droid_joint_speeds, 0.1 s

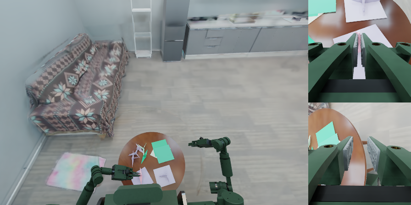R joints 132 -71 84 91 47 -103 -150, 513 -407 127, 37 44 -82, -8 -86 -50, 25. L joints -84 -92 129 -129 -30 88 40, 312 57 75, 7 -76 -65, -100 -8 -2, 4. Camera -62 -45 1274, 69 -4 -72, -6 -100 0

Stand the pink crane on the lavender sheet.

[0.00, 0.00, 0.00, 0.00, 0.00, 0.00, 0.00, 0.70, 0.17, 0.01, 0.10, -0.05, 0.14, -0.09, 0.04, 1.00]
